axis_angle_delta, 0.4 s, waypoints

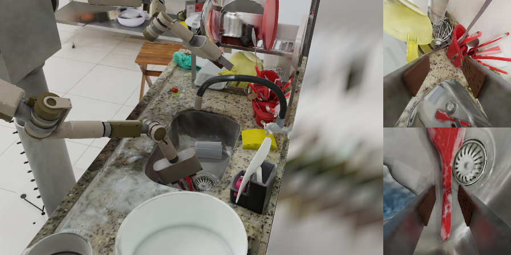R 604 16 -158, 29 17 -94, 81 47 34, 35. L 634 341 190, 63 37 -68, 71 -62 32, 51. Camera 921 -913 912, -25 74 -62, 95 32 0

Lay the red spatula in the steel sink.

right position: -1.9 -0.8 5.2; rotation: -0.72 -0.39 0.58 0.1; gripper: 3.5
left position: 0.0 0.3 -0.3; rotation: 0.36 0.88 0.31 0.4; gripper: 5.0
